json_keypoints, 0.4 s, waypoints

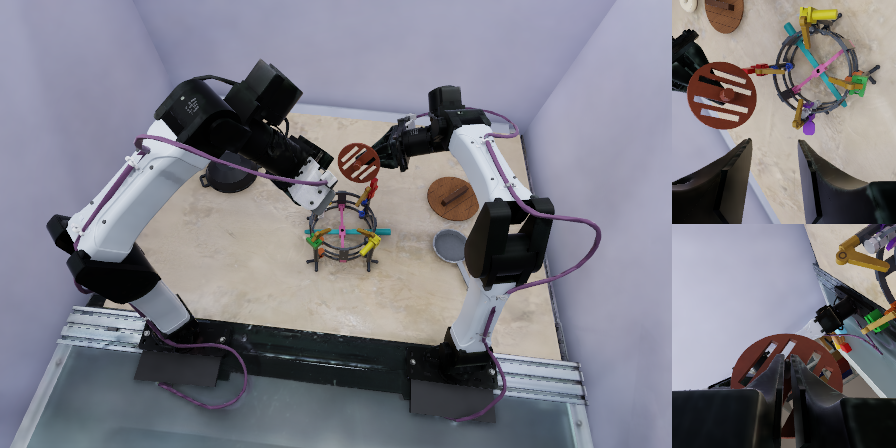R 369 -59 265, 1 91 -41, -43 -36 -83, 6. L 251 27 344, 10 -64 -77, -71 50 -50, 38. Camera -118 -37 864, 47 3 -88, 10 -99 2
{"right": {"points": [367.1, -168.1, 313.7, 374.2, -54.0, 275.2, 363.0, -63.4, 254.0]}, "left": {"points": [239.0, 103.0, 435.7, 230.2, 41.3, 329.2, 271.3, 12.2, 358.5]}}

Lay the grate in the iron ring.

{"right": {"points": [322.0, -126.0, 343.0, 306.3, -19.6, 288.7, 289.0, -27.4, 282.2]}, "left": {"points": [237.0, 102.0, 437.6, 225.4, 38.3, 332.5, 266.2, 8.9, 362.0]}}
